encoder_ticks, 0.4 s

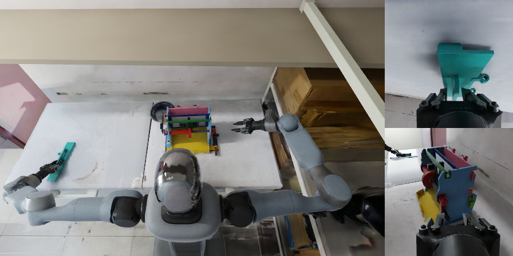R joints -104 -8 71 94 67 -11 -61, 477 -269 225, 30 78 -55, 94 -35 0, 39. L joints 71 -3 10 -33 71 11 -68, 360 799 24, 85 -18 -50, 12 98 -15, 30. Camera -174 -43 1177, 56 1 -83, 1 -100 -1
867,1952,2857,3115,2812,1921,1352,39,2858,2009,2167,1674,2856,2172,1277,30

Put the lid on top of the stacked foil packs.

867,1952,2857,3115,2812,1921,1352,39,2920,2018,2115,1660,2845,2178,1290,0
